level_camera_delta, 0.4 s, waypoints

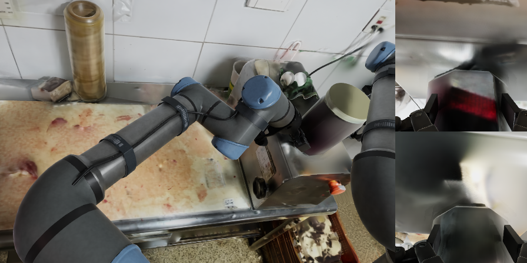R 564 604 516, -58 80 -15, 26 0 -97, 73. L 450 611 483, 72 67 19, -26 1 97, 73. Camera 969, 18 80 58, 97 -22 0

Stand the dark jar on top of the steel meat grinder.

R502499499499497500501 L495498498501496500499
